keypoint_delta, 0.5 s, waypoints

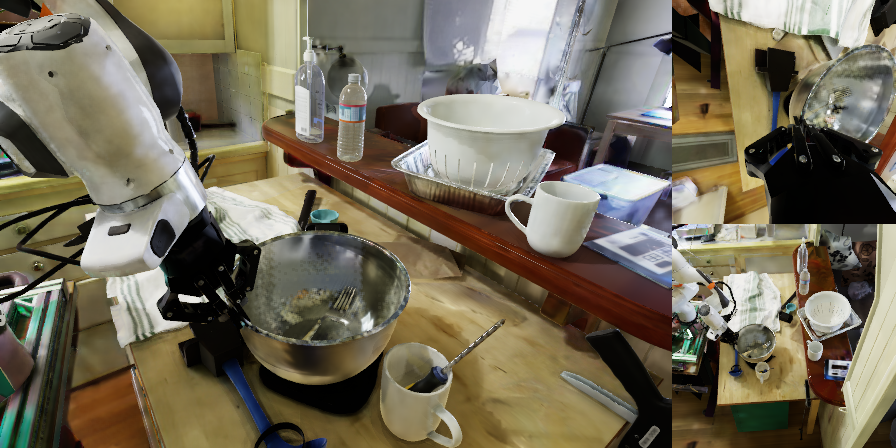R -110 334 386, 29 93 21, 73 -36 59, 8. Camera 467, 2 46 89, 100 -4 0

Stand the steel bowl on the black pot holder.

R504506498503497503492503494
